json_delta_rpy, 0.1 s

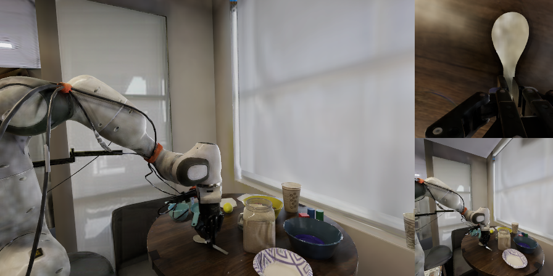R 469 38 13, 1 -1 -100, 93 38 0, 12. Camera 167 -556 418, 45 89 -6, 89 -45 -3

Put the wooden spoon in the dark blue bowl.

{"arm": {"grip": 0.00}}
